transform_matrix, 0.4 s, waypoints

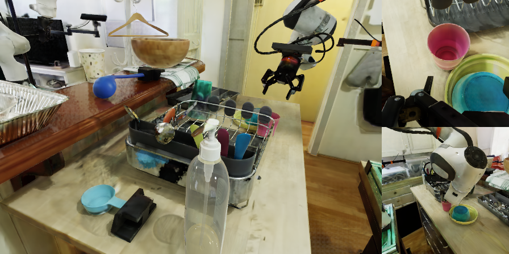R 440 -256 130, 17 63 -76, 96 -27 -1, 84. Camera 399 615 390, 36 -82 -44, -91 -42 3
matrix: 0.212 0.961 0.175 0.440 0.730 -0.275 0.626 -0.256 0.650 -0.006 -0.760 0.130; gripper: 0.084

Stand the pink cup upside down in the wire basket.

matrix: 0.098 0.991 0.087 0.434 0.738 -0.131 0.662 -0.222 0.667 -0.001 -0.745 0.118
